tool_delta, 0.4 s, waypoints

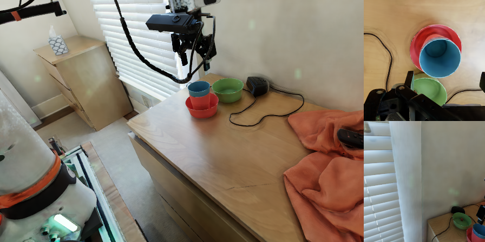R -1 271 602, 2 100 2, -73 0 69, 88. Camera 450, -10 62 78, 99 17 0

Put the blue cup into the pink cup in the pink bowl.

R500500500501503500501
